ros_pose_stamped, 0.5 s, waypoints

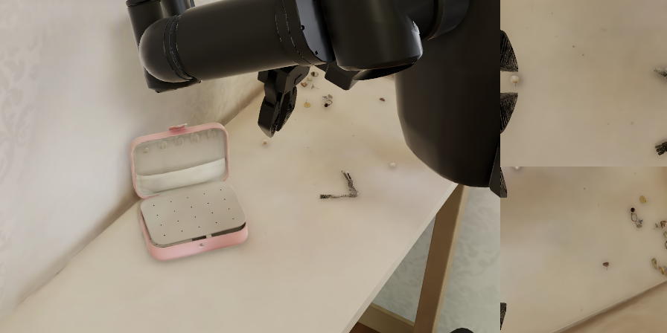R 263 -229 92, 53 9 -84, 15 -99 -1, 92. L 423 40 48, 13 5 -99, -37 93 0, 19. Camera -561 733 964, 64 -42 -64, -55 -84 0
right_pose: {position: {x: 0.2625, y: -0.2286, z: 0.0918}, orientation: {x: -0.957, y: -0.069, z: -0.280, w: 0.028}}
right_gripper: {position: 0.0924}
left_pose: {position: {x: 0.4232, y: 0.0403, z: 0.0476}, orientation: {x: -0.189, y: 0.980, z: 0.013, w: 0.069}}
left_gripper: {position: 0.0187}

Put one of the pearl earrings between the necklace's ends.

left_pose: {position: {x: 0.4386, y: 0.0443, z: 0.0454}, orientation: {x: -0.199, y: 0.977, z: 0.015, w: 0.078}}
left_gripper: {position: 0.0176}
